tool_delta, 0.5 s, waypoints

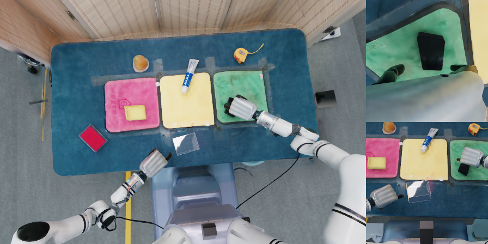R 265 807 171, 8 97 22, -95 1 32, 82, tips -13 78 142, -19 146 151, -26 80 94, -40 82 78, -56 83 70. L -111 827 -91, 14 99 -7, 80 -8 60, 101, tips 17 70 144, 29 160 145, 28 78 83, 42 83 73, 66 78 80. Camera 884, 0 99 12, 100 0 0

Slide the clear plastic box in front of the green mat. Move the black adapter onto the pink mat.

R498510509505497494497
